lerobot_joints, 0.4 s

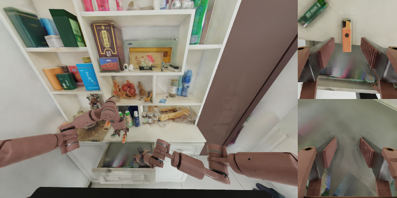R joints -54 111 39 -72 -4 70 39, 404 92 -45, 52 37 -77, 59 -81 1, 42. L joints -137 -84 142 -102 -37 111 -84, 488 215 65, 18 1 -98, 10 -99 1, 46. Torso joints 222. Base. Camera 49 -1 623, 88 2 -48, 1 -100 -1
{"right_j1.pos": -53.9, "right_j2.pos": 110.9, "right_j3.pos": 38.6, "right_j4.pos": -72.4, "right_j5.pos": -4.3, "right_j6.pos": 69.5, "right_j7.pos": 39.1, "right_grip.pos": 51, "left_j1.pos": -137.1, "left_j2.pos": -84.2, "left_j3.pos": 142.3, "left_j4.pos": -101.7, "left_j5.pos": -37.0, "left_j6.pos": 111.1, "left_j7.pos": -84.3, "left_grip.pos": 57, "t1.pos": 222.2, "forward.pos": 0.0, "left.pos": 0.0, "turn_left.pos": 0.0}

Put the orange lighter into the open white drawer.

{"right_j1.pos": -47.6, "right_j2.pos": 111.0, "right_j3.pos": 41.4, "right_j4.pos": -86.2, "right_j5.pos": -2.8, "right_j6.pos": 87.1, "right_j7.pos": 38.2, "right_grip.pos": 53, "left_j1.pos": -133.1, "left_j2.pos": -84.1, "left_j3.pos": 144.3, "left_j4.pos": -96.6, "left_j5.pos": -32.8, "left_j6.pos": 103.9, "left_j7.pos": -81.4, "left_grip.pos": 42, "t1.pos": 222.2, "forward.pos": 0.0, "left.pos": 0.0, "turn_left.pos": 0.0}
